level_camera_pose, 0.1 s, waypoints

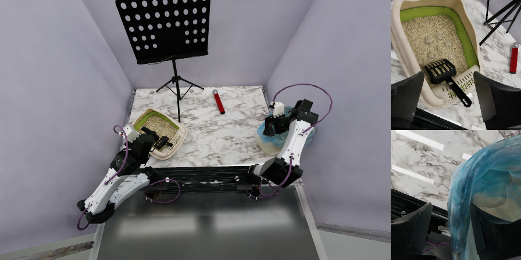R 400 721 384, -26 85 47, 91 5 42, 64. L -269 705 337, -27 43 86, 77 -44 46, 84. Camera 961, -2 88 47, 100 2 0
R600680346474585547591505542064 L433676334473543586577456546084

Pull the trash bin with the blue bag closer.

R601681346476585547591502541065
